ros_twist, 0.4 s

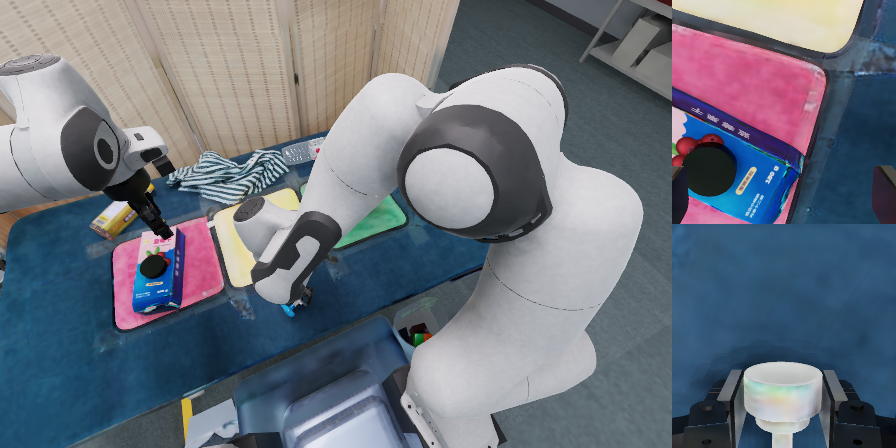R 316 -19 28, -23 -14 -96, -84 -46 27, 33. L 473 212 287, -1 0 -100, -94 -33 0, 85. Camera 6 -4 817, 52 -19 -83, -36 -93 0

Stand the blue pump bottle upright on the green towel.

right_twist: {linear: {x: 0.001, y: 0.002, z: 0.000}, angular: {x: 0.01, y: 0.00, z: 0.00}}
right_gripper: {position: 0.060}
left_twist: {linear: {x: 0.002, y: -0.001, z: -0.001}, angular: {x: 0.00, y: 0.00, z: 0.01}}
left_gripper: {position: 0.085}
